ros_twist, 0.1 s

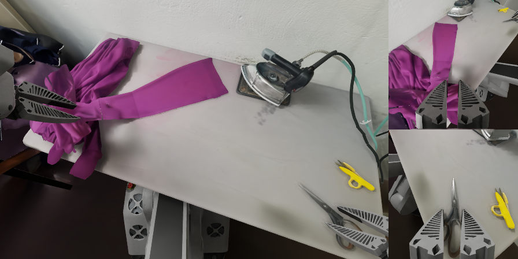R 15 -502 19, 32 27 -91, 64 -77 -1, 55. L 293 243 169, 17 -38 -91, -91 -42 0, 35. Base. Camera 75 -72 552, 39 -2 -92, -2 -100 2

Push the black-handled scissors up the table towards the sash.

right_twist: {linear: {x: 0.007, y: 0.000, z: 0.001}, angular: {x: 0.00, y: -0.03, z: 0.01}}
right_gripper: {position: 0.013}
left_twist: {linear: {x: 0.000, y: 0.000, z: 0.000}, angular: {x: 0.00, y: 0.00, z: 0.00}}
left_gripper: {position: 0.036}
cmd_vel: {linear: {x: 0.000, y: 0.000}, angular: {z: 0.00}}
